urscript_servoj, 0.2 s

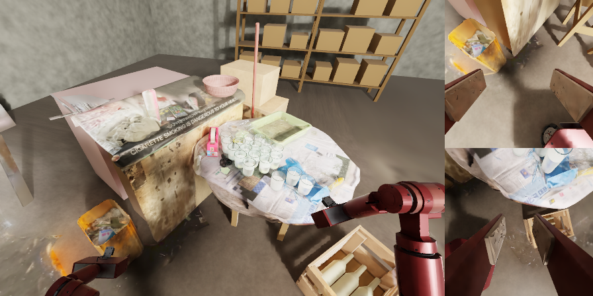R joints 151 -80 -91 -94 12 112 -14, 580 -340 193, 42 2 -91, 26 -96 10, 29. L joints 62 89 -74 -77 9 52 -20, 545 401 -39, 59 0 -80, -1 -100 -1, 74. Base. Camera 220 -2 762, 79 0 -62, 0 -100 1
servoj([2.6295, -1.3879, -1.5881, -1.6401, 0.2121, 1.9616, -0.2465]) # right
rq_move(154) # right
servoj([1.0898, 1.5578, -1.2844, -1.3438, 0.1494, 0.9092, -0.3452]) # left
rq_move(0) # left
set_base([0.000, 0.000, 0.0000])

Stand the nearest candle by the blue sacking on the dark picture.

rq_move(153) # right
rq_move(4) # left
set_base([0.009, -0.003, 0.0108])
